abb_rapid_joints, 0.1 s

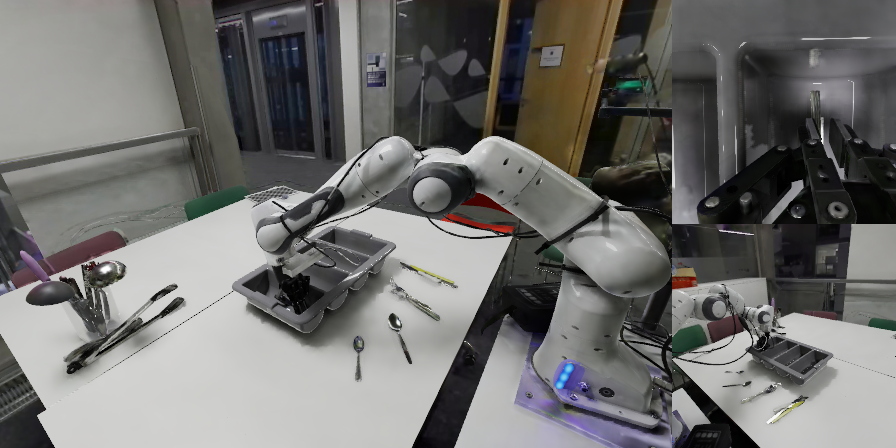R joints 13 57 0 -67 5 107 13, 655 175 51, -31 1 -95, 2 100 0, 15. Camera 74 717 689, 56 -71 -42, -80 -60 -6
MoveAbsJ [13.4,57.2,0.0,-66.5,4.9,106.7,12.8], vmax, fine, tool0;
g_MoveTo 15.2;

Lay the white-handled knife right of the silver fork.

MoveAbsJ [13.4,53.4,0.0,-67.4,4.9,103.7,13.1], vmax, fine, tool0;
g_MoveTo 40.5;
